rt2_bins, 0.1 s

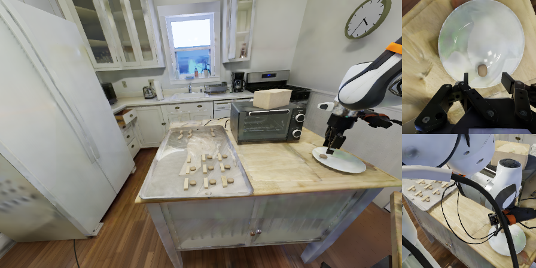R 313 -251 63, 0 1 -100, -33 94 1, 63. Camera 298 483 428, 71 -53 -47, -63 -78 -7

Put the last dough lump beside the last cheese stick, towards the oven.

0 128 128 124 128 128 130 168
